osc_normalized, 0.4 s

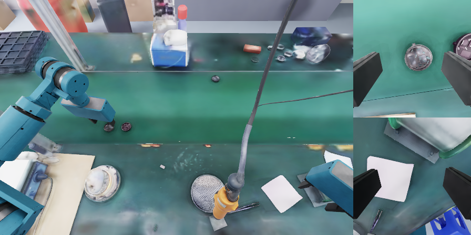R 385 -424 71, 3 -1 -100, -72 -69 -2, 72. L 646 270 44, 9 -1 -100, -19 -98 -1, 67. Camera 324 -31 617, 51 2 -86, 1 -100 -2

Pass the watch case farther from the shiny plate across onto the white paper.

[0.000, 0.000, 0.000, 0.000, 0.000, 0.000, -1.00, -0.016, -0.052, -0.098, 0.000, -0.011, -0.001, -0.60]
